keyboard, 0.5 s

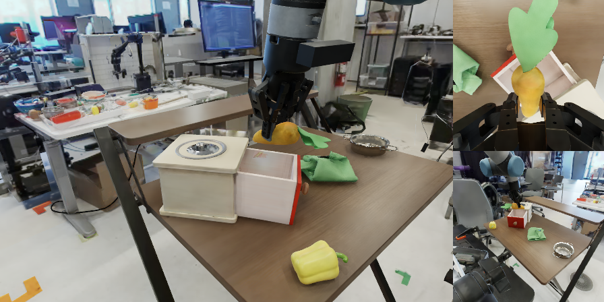R 81 163 482, -11 98 14, -79 0 -61, 25. Camera 322, -1 39 92, 100 4 0

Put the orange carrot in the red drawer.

> a7 f57 w3 e1 x25
